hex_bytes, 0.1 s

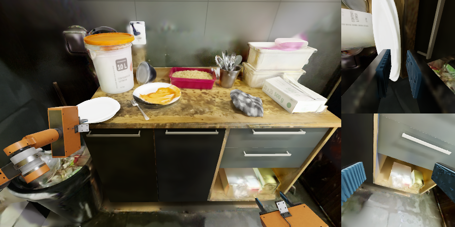R 395 643 323, 0 38 92, 95 -29 12, 88. L -350 419 512, 0 48 88, 1 88 -48, 19. Base. Camera 456, 0 58 81, 100 0 0

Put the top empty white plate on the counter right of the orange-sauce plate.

8008008008008008000008077FC81781C803803CAC800800800
